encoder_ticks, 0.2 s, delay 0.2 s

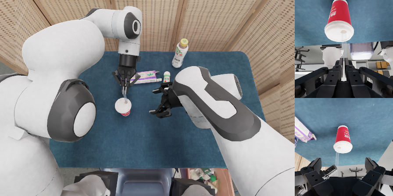R joints 1 -16 16 -152 69 130 17, 391 -7 233, 5 71 -71, -100 8 1, 85. L joints -4 33 -11 -89 -4 68 -57, 443 124 212, -80 6 -59, -6 -100 -1, 3. Camera 151 5 864, 37 2 -93, 9 -100 1
2061,1860,2232,320,2837,3532,2238,85,2007,2420,1925,1040,2008,2820,1403,3

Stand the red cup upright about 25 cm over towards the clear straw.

2061,1860,2232,320,2837,3532,2238,85,1993,2451,1938,1014,2015,2865,1388,0
